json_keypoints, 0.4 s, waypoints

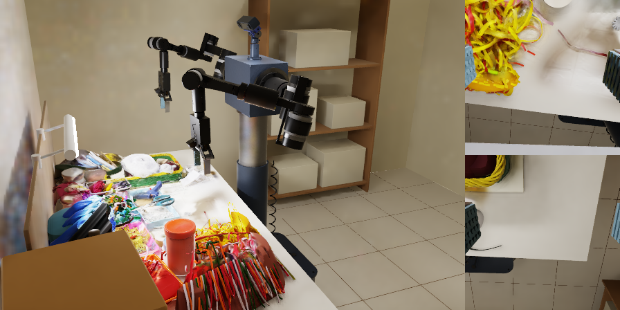R 379 -424 285, 4 1 -100, 4 -100 0, 84. L 433 399 259, -2 1 -100, 8 -100 -2, 84. Base. Camera 882 1853 872, -34 -87 -34, -93 36 0
{"right": {"points": [375.0, -424.3, 405.0, 377.3, -371.5, 285.3, 381.2, -475.8, 284.8]}, "left": {"points": [435.3, 397.6, 379.3, 436.8, 347.3, 258.5, 428.6, 451.4, 260.2]}, "base": [0.0, 0.0, 0.000]}

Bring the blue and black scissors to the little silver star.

{"right": {"points": [374.9, -424.5, 405.0, 377.3, -371.7, 285.3, 381.0, -476.0, 284.8]}, "left": {"points": [521.0, 313.4, 324.7, 530.8, 264.3, 203.8, 509.0, 366.4, 205.6]}}
